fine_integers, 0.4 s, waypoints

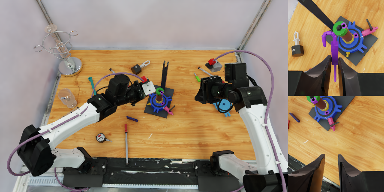R 245 -205 258, 54 47 -70, 41 -87 -27, 23. L 287 27 217, 52 -73 -44, -85 -38 -37, 10. Camera -163 7 962, 50 3 -86, 2 -100 -2
24456,-20545,25834,-25374,-4163,-9275,2303,28718,2693,21651,18981,-15610,14808,957

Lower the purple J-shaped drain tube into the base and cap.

28416,-12212,32317,-22433,-4747,-9188,2249,30464,-1988,25097,18007,-15646,15929,0
